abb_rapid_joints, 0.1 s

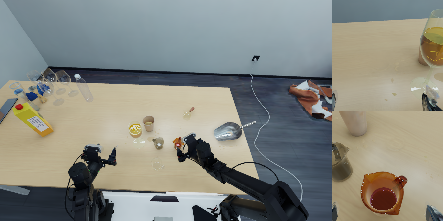R joints 35 71 24 17 1 -1, 295 -100 99, 71 49 -51, 57 -82 0, 86. L joints 17 6 9 -14 27 6, 237 295 158, 96 -16 -22, -16 -99 1, 86. Camera -86 -2 872, 62 1 -78, 3 -100 1
T_ROB_R: MoveAbsJ [34.9,70.9,24.4,17.1,1.5,-0.6], vmax, fine, tool0;
T_ROB_R: g_MoveTo 86.3;
T_ROB_L: MoveAbsJ [16.8,6.2,8.8,-14.4,26.7,6.1], vmax, fine, tool0;
T_ROB_L: g_MoveTo 86.5;

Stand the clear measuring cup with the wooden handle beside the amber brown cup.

T_ROB_R: MoveAbsJ [33.5,73.1,26.6,16.4,1.7,-0.5], vmax, fine, tool0;
T_ROB_R: g_MoveTo 86.6;
T_ROB_L: g_MoveTo 86.6;
